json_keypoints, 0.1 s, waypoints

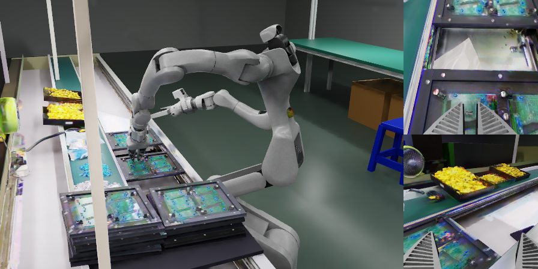R 512 -250 108, 94 -4 -33, -4 -100 2, 118. L 429 141 9, 35 -41 -84, -75 -66 1, 17. Base. Camera -531 1759 806, 34 -88 -34, -93 -36 0
{"right": {"points": [399.2, -245.0, 147.3, 515.0, -181.3, 106.5, 509.7, -318.7, 109.1]}, "left": {"points": [386.4, 190.1, 109.8, 414.7, 128.5, 9.0, 442.5, 152.8, 8.8]}, "base": [0.0, 0.0, 0.000]}

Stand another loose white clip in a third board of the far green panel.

{"right": {"points": [399.8, -244.9, 147.2, 515.3, -180.7, 106.4, 510.9, -318.2, 109.4]}, "left": {"points": [389.2, 186.4, 113.1, 415.7, 126.9, 10.5, 444.1, 151.3, 10.6]}}
